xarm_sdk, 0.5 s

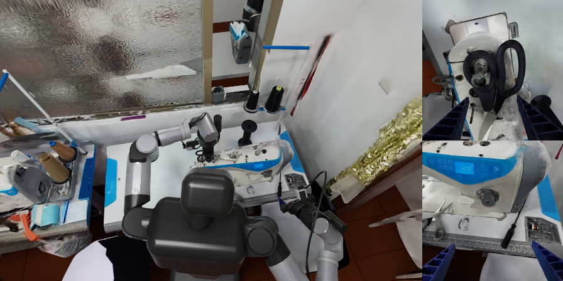R 247 -408 216, 76 32 -57, 39 -92 1, 103. L 418 -2 242, 2 0 -100, 100 9 2, 67. Camera -169 -45 1369, 52 3 -86, 8 -100 1
right.set_servo_cartesian([246.8, -408.2, 216.0, 179.3, -55.3, 23.8])
right.set_gripper_position(850)
left.set_servo_cartesian([418.0, -1.6, 241.9, 178.9, 0.1, 95.2])
left.set_gripper_position(551)

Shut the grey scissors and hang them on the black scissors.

right.set_servo_cartesian([248.2, -393.5, 206.6, 192.6, -52.1, 7.1])
left.set_servo_cartesian([416.1, -0.4, 263.5, 179.0, 0.0, 95.3])
left.set_gripper_position(552)
